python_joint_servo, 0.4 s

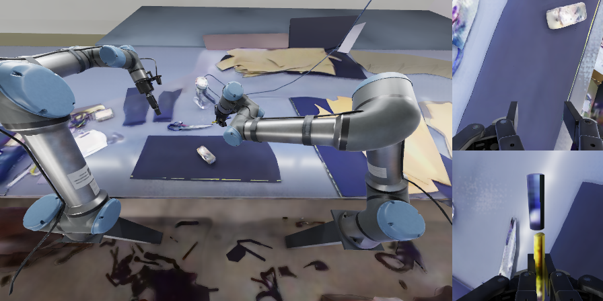R joints -26 -128 -77 -41 77 126, 530 44 144, 36 25 -90, -83 -35 -44, 10. L joints -90 -117 -77 -107 69 67, 527 368 198, -49 -35 -80, -73 -34 60, 48. Camera -112 -14 770, 57 1 -82, 2 -100 1
right.servo_j([-0.458, -2.241, -1.352, -0.709, 1.349, 2.201])
right.gripper.move(0.010)
left.servo_j([-1.576, -2.043, -1.349, -1.867, 1.205, 1.176])
left.gripper.move(0.048)

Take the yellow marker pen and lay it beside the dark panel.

right.servo_j([-0.625, -2.244, -1.289, -1.021, 1.496, 2.318])
right.gripper.move(0.000)
left.servo_j([-1.428, -1.883, -1.589, -1.715, 1.388, 1.468])
